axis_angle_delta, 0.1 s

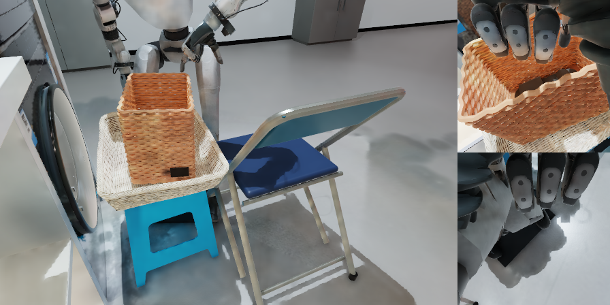R -190 -142 167, -44 74 -51, -42 33 85, 90, tips -35 -58 129, -40 -171 116, -7 -90 78, 6 -95 73, 20 -99 74. L 137 171 385, -11 21 -97, 25 -94 -23, 89, tips -15 48 139, -25 162 135, 3 91 84, 15 95 78, 26 99 74. Camera 894 293 615, -83 -6 -56, -7 100 0

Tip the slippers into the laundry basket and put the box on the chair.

right position: 0.0 0.0 0.0
left position: 0.8 -0.4 0.7; rotation: -0.18 -0.85 -0.49 3.0
